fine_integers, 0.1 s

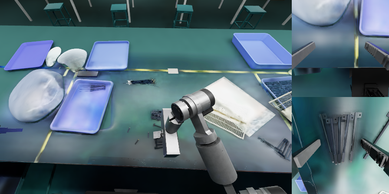R 406 -237 18, 0 -1 -100, 100 3 0, 75. L 404 399 133, 33 0 -95, -1 -100 0, 92. Camera 274 -154 584, 55 1 -83, 3 -100 0
40558,-23670,1768,21857,22537,-110,7508,40369,39898,13329,30973,-125,5174,9200

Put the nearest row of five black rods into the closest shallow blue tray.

40564,-23663,1374,21793,22606,-189,7497,40370,39885,13327,30965,-123,5191,9200
